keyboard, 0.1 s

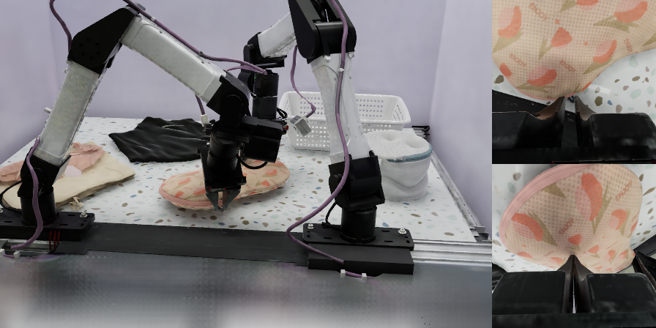R 5 482 1232, -5 98 -18, 29 -16 -94, 0. L -51 505 1043, -14 82 56, 98 1 22, 14. Camera 547, 0 37 93, 100 -1 0

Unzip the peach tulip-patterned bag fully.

L> d2 w2 q1 x3
